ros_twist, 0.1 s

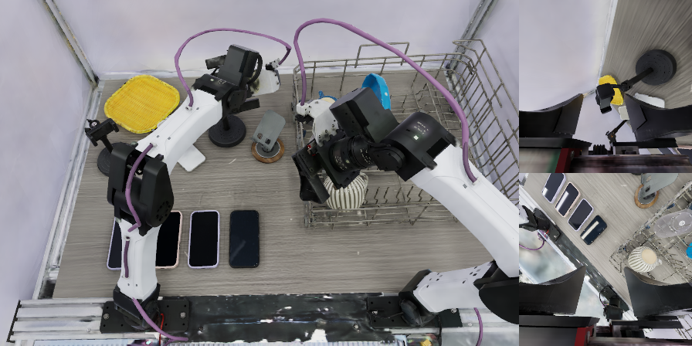R 201 -81 276, 29 53 -79, 72 -67 -19, 78. L 527 131 207, 78 7 -62, -60 -19 -78, 86. Camera -161 16 945, 50 2 -87, -1 -100 -3

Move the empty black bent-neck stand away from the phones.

right_twist: {linear: {x: 0.000, y: 0.000, z: 0.000}, angular: {x: 0.00, y: 0.00, z: 0.00}}
right_gripper: {position: 0.087}
left_twist: {linear: {x: -0.002, y: -0.002, z: 0.003}, angular: {x: 0.00, y: 0.00, z: 0.00}}
left_gripper: {position: 0.087}
